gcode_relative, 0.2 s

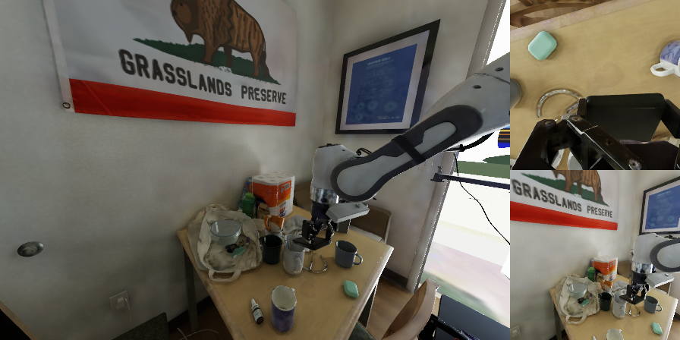R 495 96 220, -3 -1 -100, 25 97 -1, 79. Camera 259 574 591, 77 -60 -22, -61 -79 2

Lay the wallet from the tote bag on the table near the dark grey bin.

G91 G1 X-3.9 Y-5.3 Z0.9 A0.1 B0.0 C-0.2 S38.4
